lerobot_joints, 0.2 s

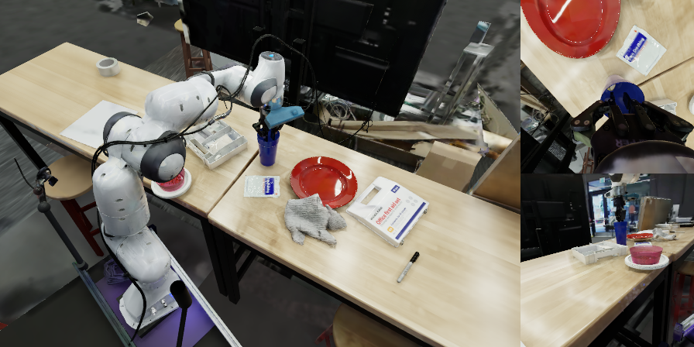R joints 2 9 5 -101 0 110 -68, 604 75 131, 0 0 -100, -97 26 -1, 27. Camera -23 -547 959, 44 47 -76, 73 -68 0
{"j1.pos": 2.5, "j2.pos": 8.7, "j3.pos": 4.7, "j4.pos": -100.7, "j5.pos": -0.4, "j6.pos": 109.8, "j7.pos": -68.1, "grip.pos": 30}

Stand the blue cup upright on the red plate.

{"j1.pos": 2.7, "j2.pos": 5.6, "j3.pos": 5.0, "j4.pos": -97.4, "j5.pos": -0.6, "j6.pos": 103.5, "j7.pos": -67.5, "grip.pos": 30}
